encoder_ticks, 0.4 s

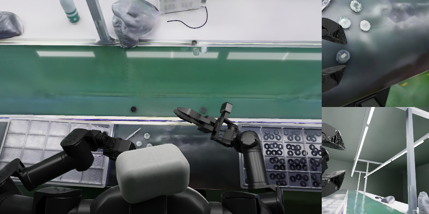R joints -8 -29 8 -82 -95 63 45, 419 -84 191, 33 89 32, 18 27 -95, 44. L joints -17 61 -48 -134 -4 39 -62, 250 109 23, -13 -48 -87, -96 27 0, 45. Camera 15 -37 1245, 37 2 -93, 2 -100 -1
1954,1718,2135,1120,962,2761,2558,44,1856,2745,1497,521,2006,2488,1345,45

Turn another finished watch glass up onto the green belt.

1954,1718,2135,1120,962,2761,2558,45,1856,2743,1495,523,2005,2488,1345,42
